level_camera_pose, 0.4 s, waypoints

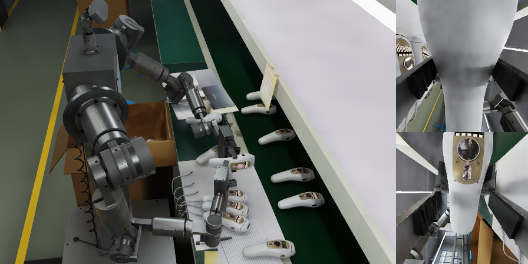R 115 1170 1439, 19 -1 98, 4 100 0, 59. L 151 1170 1481, 24 0 -97, 0 -100 0, 64. Camera 1337, 0 56 83, 100 0 0
R529792610519499598504600500059 L538792620524500403500400500064

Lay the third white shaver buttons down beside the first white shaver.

R530793606522521595504597478058 L534793647525522406502403477023
